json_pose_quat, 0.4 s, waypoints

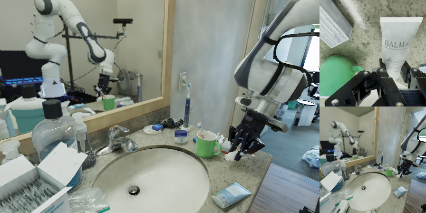R 438 -125 49, 16 39 -91, -93 37 0, 28. Camera 242 438 411, 69 -64 -33, -67 -74 4
{"arm": {"position": [0.438, -0.125, 0.049], "rotation": [0.178, -0.550, 0.807, 0.120], "gripper": 0.028}}

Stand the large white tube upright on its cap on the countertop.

{"arm": {"position": [0.435, -0.128, 0.057], "rotation": [0.065, -0.561, 0.824, 0.043], "gripper": 0.000}}
